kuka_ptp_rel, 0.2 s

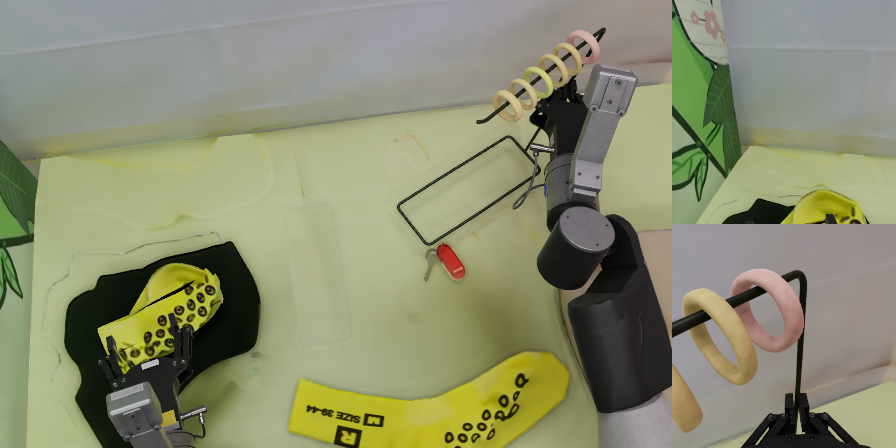R joints 12 16 -9 -101 35 34 -37, 600 -288 197, 91 -24 -35, -30 -95 -10, 4. L joints 41 29 15 -131 -21 6 41, 357 266 144, 93 22 -29, 22 -97 -1, 69. Camera 141 59 1091, 33 -4 -94, -12 -99 0

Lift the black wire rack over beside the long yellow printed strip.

R: PTP_REL {A1 -0.57, A2 2.11, A3 -1.29, A4 -1.15, A5 1.24, A6 0.62, A7 5.12}
R: GRIP(0.0)
L: GRIP(70.4)
